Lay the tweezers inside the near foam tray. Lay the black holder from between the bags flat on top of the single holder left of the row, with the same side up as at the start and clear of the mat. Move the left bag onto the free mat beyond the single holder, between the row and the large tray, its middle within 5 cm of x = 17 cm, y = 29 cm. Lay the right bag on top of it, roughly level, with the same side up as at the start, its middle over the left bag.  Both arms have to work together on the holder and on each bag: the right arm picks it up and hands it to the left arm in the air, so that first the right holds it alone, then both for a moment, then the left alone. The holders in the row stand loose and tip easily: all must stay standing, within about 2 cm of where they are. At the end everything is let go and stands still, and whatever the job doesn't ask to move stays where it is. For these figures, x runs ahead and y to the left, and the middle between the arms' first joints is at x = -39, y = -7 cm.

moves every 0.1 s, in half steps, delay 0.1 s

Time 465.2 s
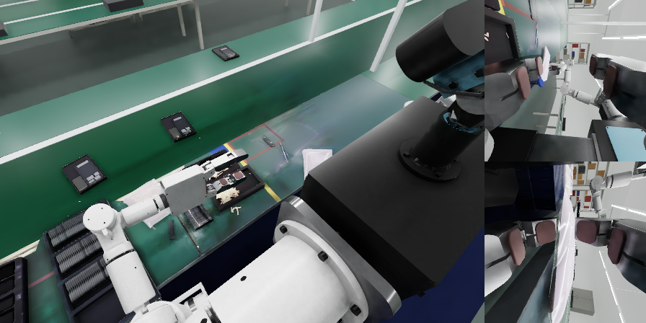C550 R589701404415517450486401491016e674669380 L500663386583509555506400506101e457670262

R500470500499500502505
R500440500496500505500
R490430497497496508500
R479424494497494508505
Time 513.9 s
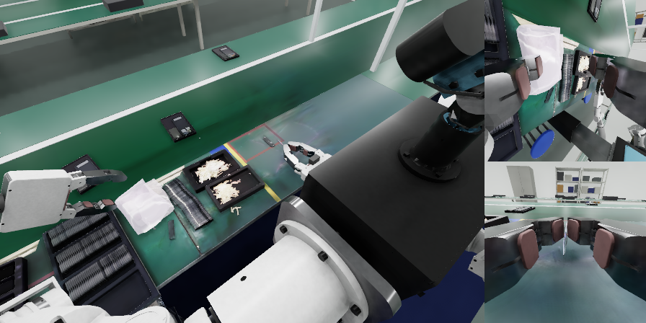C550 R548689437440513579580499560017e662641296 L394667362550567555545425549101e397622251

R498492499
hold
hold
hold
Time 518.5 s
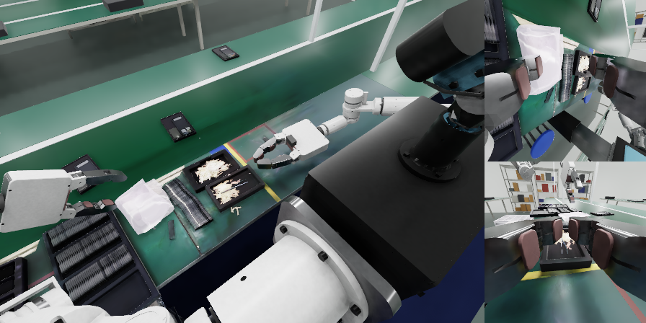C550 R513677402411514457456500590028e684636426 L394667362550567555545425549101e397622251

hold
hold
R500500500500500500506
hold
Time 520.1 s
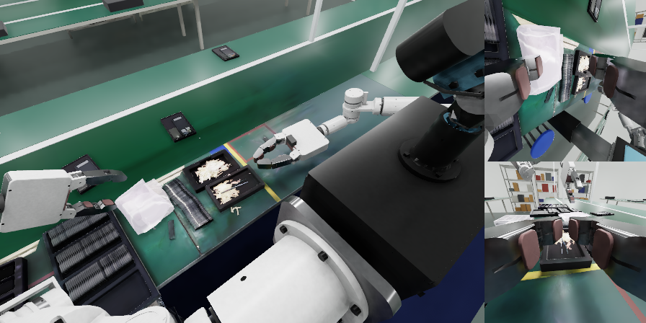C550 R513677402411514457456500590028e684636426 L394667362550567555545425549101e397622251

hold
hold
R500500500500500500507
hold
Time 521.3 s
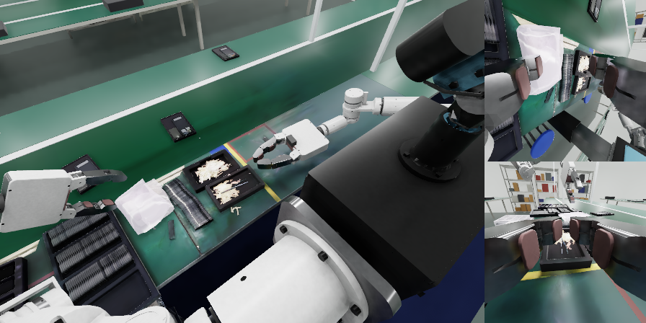C550 R513677402411514457456500590027e684636426 L394667362550567555545425549101e397622251

R500500500500500500506
hold
hold
R500500500500500500507
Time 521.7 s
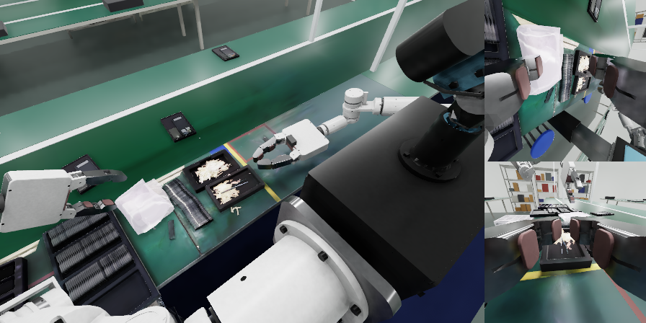C550 R513677402411514457456500590033e684636426 L394667362550567555545425549101e397622251

hold
hold
R500500500500500500508
hold
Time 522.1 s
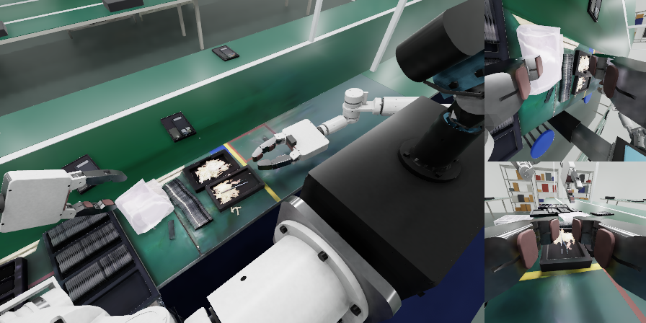C550 R513677402411514457456500590029e684636426 L394667362550567555545425549101e397622251

hold
R500500500500500500507
hold
hold
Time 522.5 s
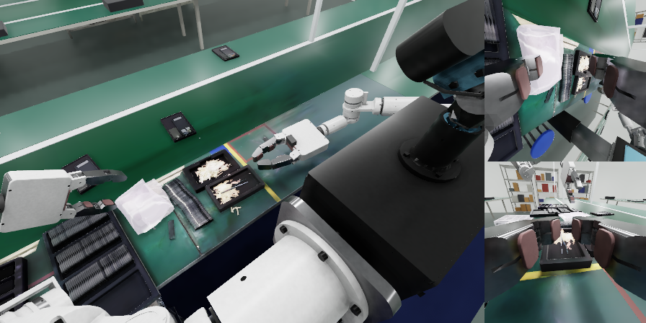C550 R513677402411514457456500590023e684636426 L394667362550567555545425549101e397622251

R498500499500500500506
hold
hold
R500500500500500500505
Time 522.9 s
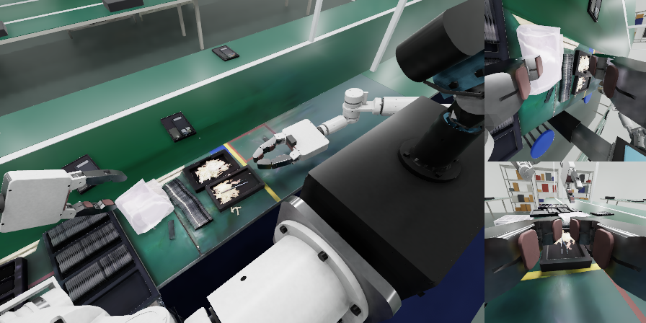C550 R513677402411514457456500590028e684636426 L394667362550567555545425549101e397622251

R500500500500500500506
hold
hold
R500500500500500500506
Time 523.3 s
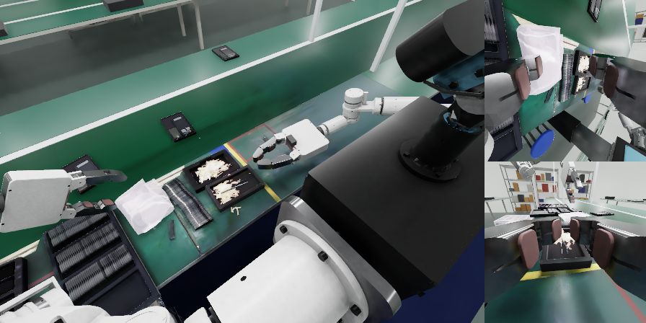C550 R513677402411514457456500590033e684636426 L394667362550567555545425549101e397622251

hold
hold
R500500500500500500507
hold
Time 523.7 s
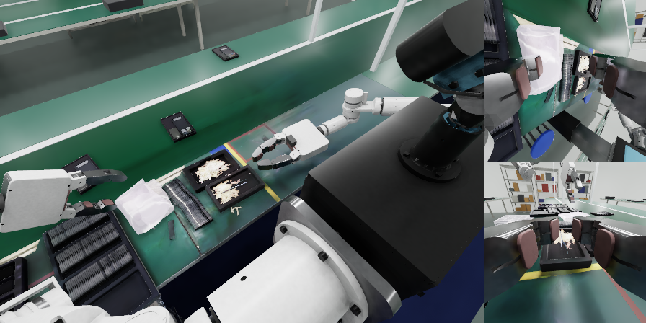C550 R513677402411514457456500590029e684636426 L394667362550567555545425549101e397622251

hold
R500500500500500500506
hold
hold
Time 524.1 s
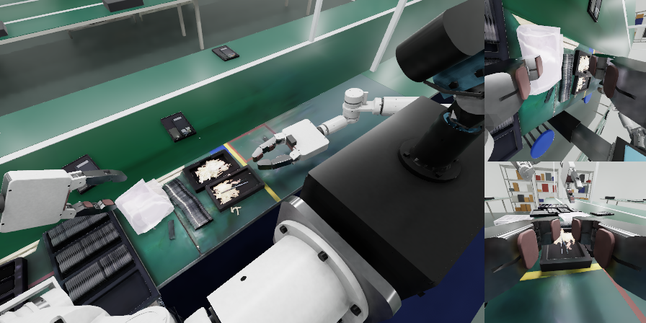C550 R513677402411514457456500590023e684636426 L394667362550567555545425549101e397622251

R500500500500500500506
R502500501500500500505
hold
R500500500500500500506
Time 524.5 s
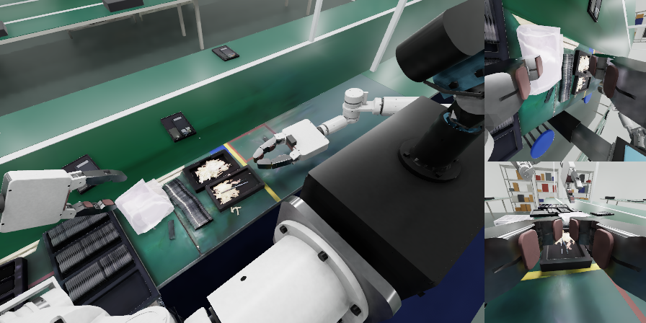C550 R513677402411514457456500590030e684636426 L394667362550567555545425549101e397622251

hold
hold
R500500500500500500505
hold
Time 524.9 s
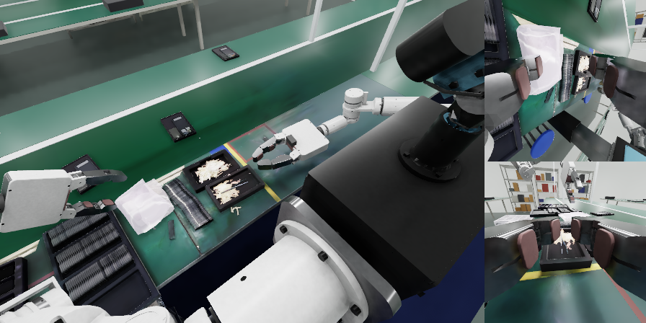C550 R513677402411514457456500590032e684636426 L394667362550567555545425549101e397622251

hold
hold
R500500500500500500506
hold
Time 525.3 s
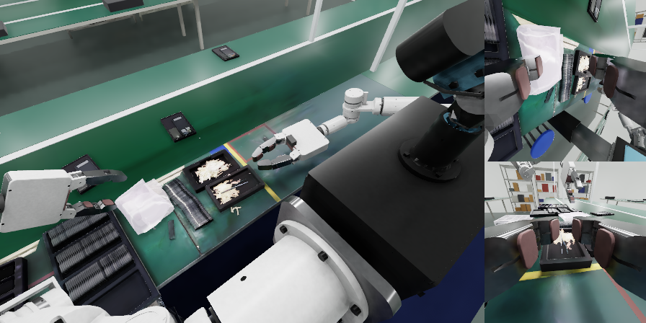C550 R513677402411514457456500590031e684636426 L394667362550567555545425549101e397622251

hold
R500500500500500500508
hold
hold
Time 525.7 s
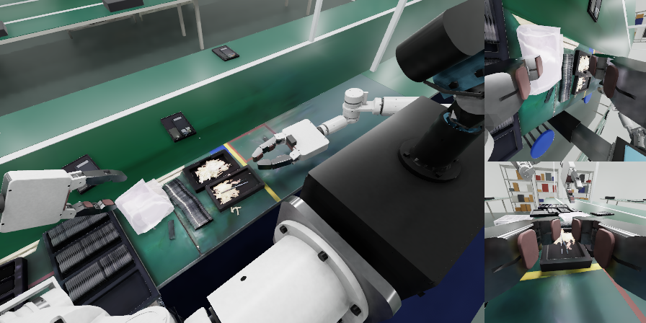C550 R513677402411514457456500590023e684636426 L394667362550567555545425549101e397622251

R500500500500500500506
hold
hold
R500500500500500500505
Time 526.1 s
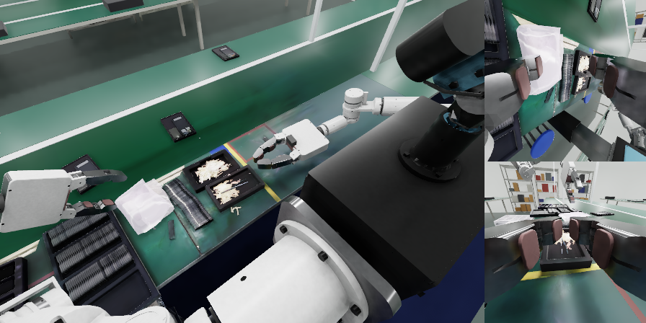C550 R513677402411514457456500590027e684636426 L394667362550567555545425549101e397622251

R500500500500500500505
hold
hold
R500500500500500500506
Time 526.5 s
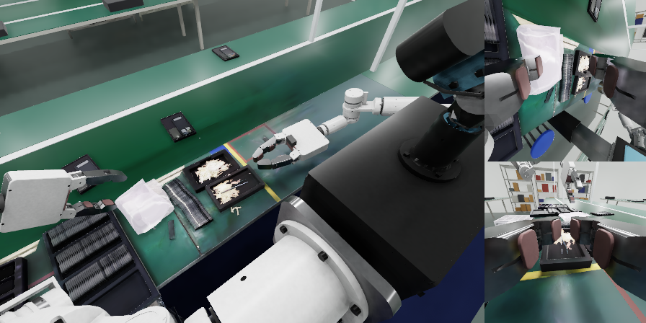C550 R513677402411514457456500590033e684636426 L394667362550567555545425549101e397622251

hold
hold
R500500500500500500507
hold
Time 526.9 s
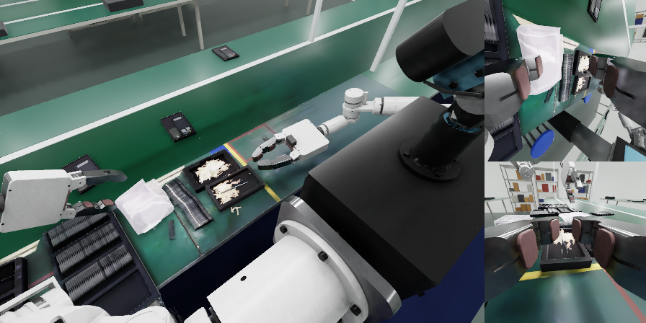C550 R513677402411514457456500590031e684636426 L394667362550567555545425549101e397622251

hold
R500500500500500500508
hold
hold
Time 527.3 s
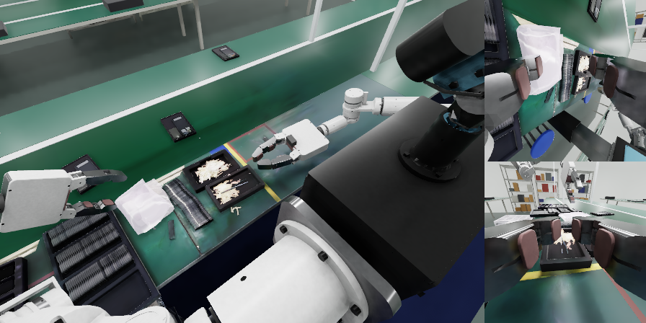C550 R513677402411514457456500590022e684636426 L394667362550567555545425549101e397622251

R500500500500500500507
hold
hold
R500500500500500500505
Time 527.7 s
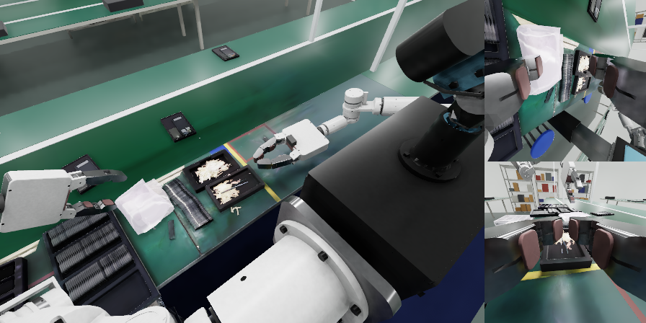C550 R513677402411514457456500590028e684636426 L394667362550567555545425549101e397622251

hold
hold
R500500500500500500505
R500500500500500500506
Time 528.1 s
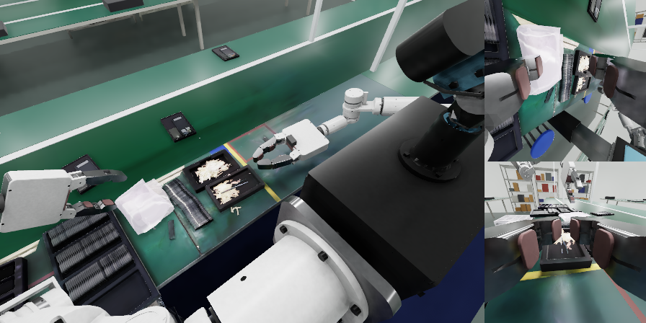C550 R513677402411514457456500590033e684636426 L394667362550567555545425549101e397622251

hold
R500500500500500500505
R499500502500500500506
R510506530500516503524
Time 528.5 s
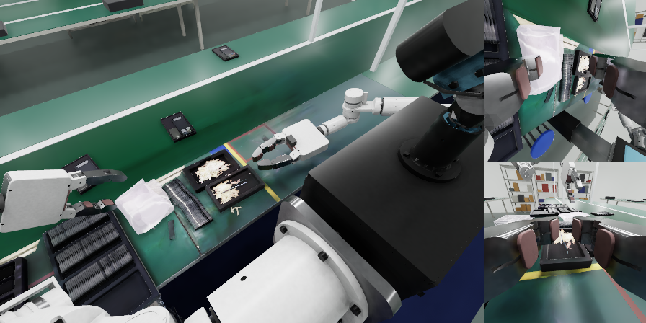C550 R513677402411514457456500590029e686636424 L394667362550567555545425549101e397622251

R520512557499534504530
R536524582496552505508
R543526600497562508500
R549534604495566506500e560568320
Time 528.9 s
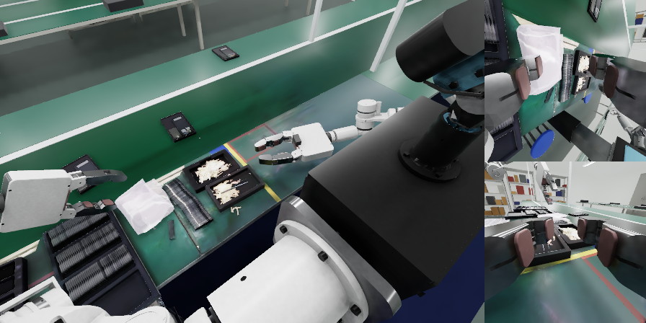C550 R517679417402510485485497599053e696640409 L394667362550567555545425549101e397622251

R548534606496566505506e524582295
R546530605498566506500
R544524605497568508500
R537532580493568500506
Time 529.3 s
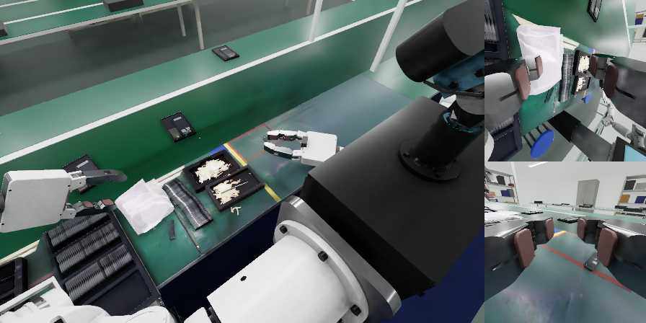C550 R528686441406506534534497594055e699654369 L394667362550567555545425549101e397622251

R523532552489564492500
R512536531489546494500
R502542511493528500500
R502526507497514500500
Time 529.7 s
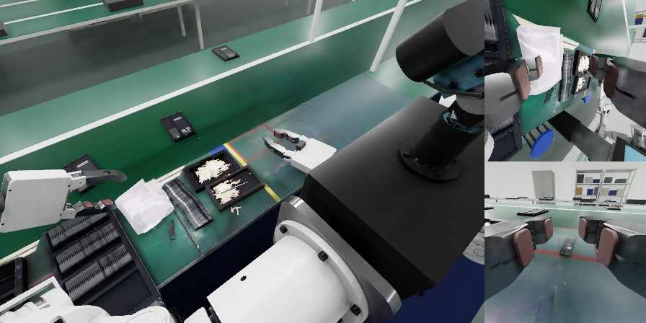C550 R532693452427512568568498573055e676661330 L394667362550567555545425549101e397622251

R500510503
hold
hold
R498498499499500502506
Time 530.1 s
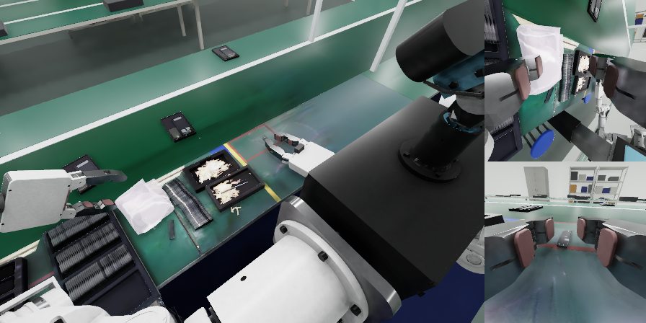C550 R533696453430513570571499571057e669661323 L394667362550567555545425549101e397622251

hold
hold
R500500500500500500506
hold
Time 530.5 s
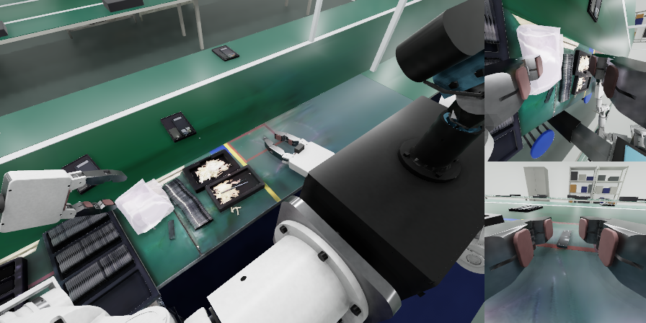C550 R533696453430513570571499571056e669661323 L394667362550567555545425549101e397622251

hold
R500500500500500500507
hold
R500502500
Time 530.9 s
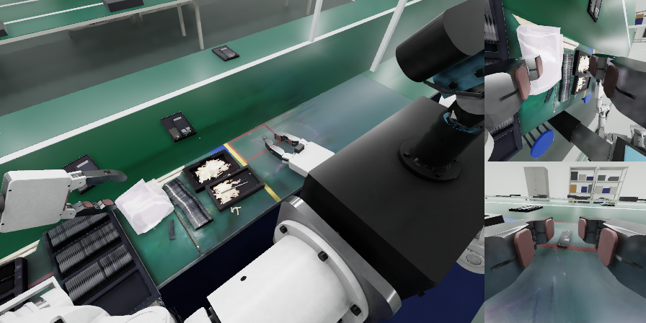C550 R533696453430513570571499571051e669661323 L394667362550567555545425549101e397622251

R500506500500500500506
R500506500
R500504500e505502506
R502504501500500500506e507502508
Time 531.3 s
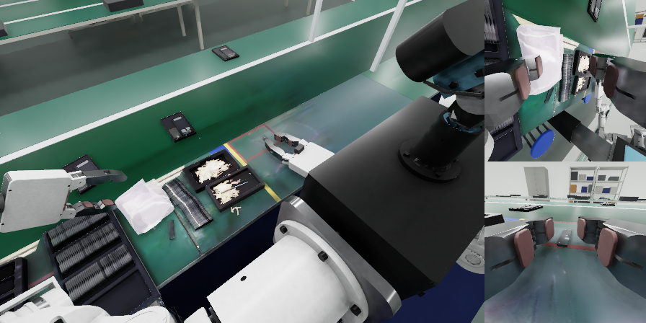C550 R532696452430512570571499571057e668661323 L394667362550567555545425549101e397622251

R502506501
R501506498
R500504500
R502506501
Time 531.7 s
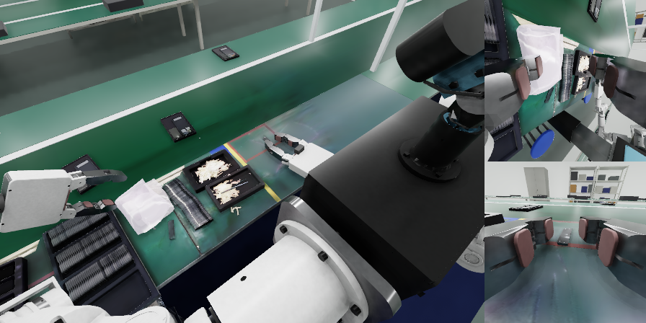C550 R533698452430513570571499571054e669661324 L394667362550567555545425549101e397622251

R500506500
R500504500
R500504500
R500504500
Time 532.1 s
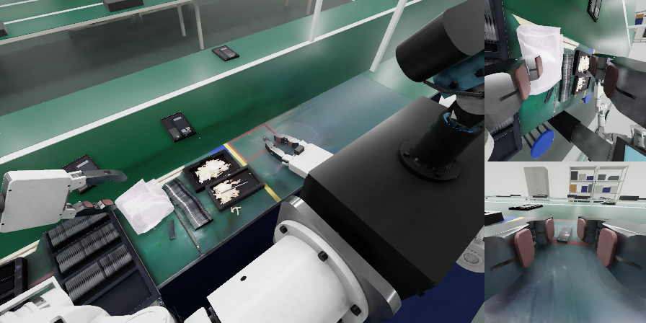C550 R533699452430513570571500571056e668661324 L394667362550567555545425549101e397622251

R500504500
R502504501
R502504501
R500504500
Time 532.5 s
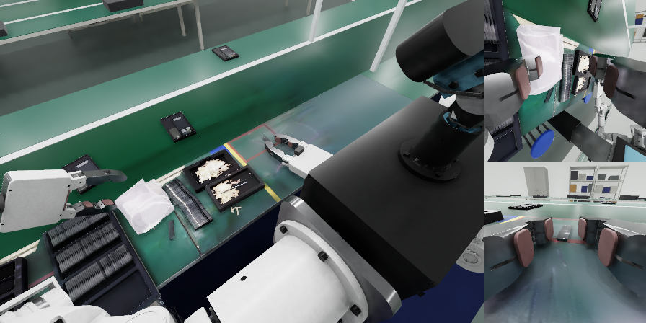C550 R533700452430513570571500571057e668661323 L394667362550567555545425549101e397622251

R500504500
R500504500
R500504500
R500504500
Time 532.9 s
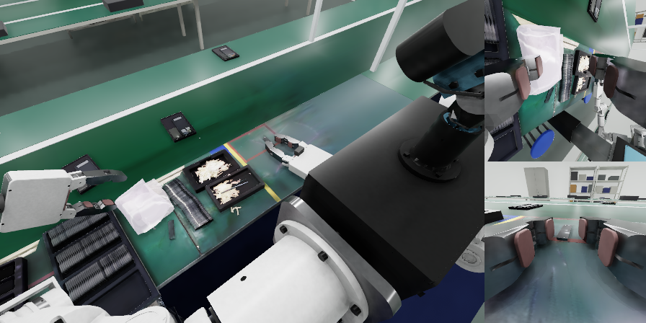C550 R533700452430512570571500571055e668661323 L394667362550567555545425549101e397622251

R500504500
R500506500
R500500500
R500500500
